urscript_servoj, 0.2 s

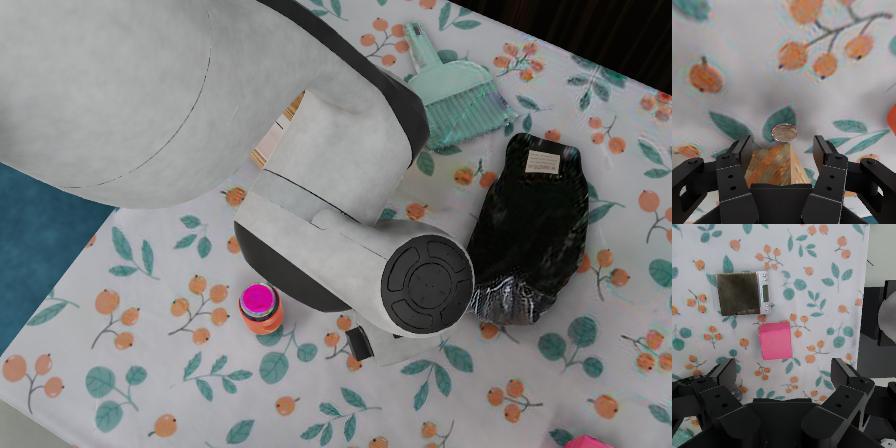R joints -1 -41 -1 -154 1 112 45, 321 -254 299, -2 3 -100, -100 3 3, 85. L joints 2 18 -21 -144 77 149 -5, 430 135 23, 28 34 -90, -77 63 0, 54. Camera 171 -4 779, 35 21 -91, 50 -87 -1
servoj([-0.0112, -0.7226, -0.0140, -2.6942, 0.0134, 1.9461, 0.7882]) # right
rq_move(0) # right
servoj([0.0312, 0.3101, -0.3588, -2.5197, 1.3382, 2.5960, -0.0813]) # left
rq_move(92) # left

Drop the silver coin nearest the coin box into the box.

servoj([0.0300, 0.3162, -0.3584, -2.5212, 1.3406, 2.5983, -0.0890]) # left
rq_move(103) # left
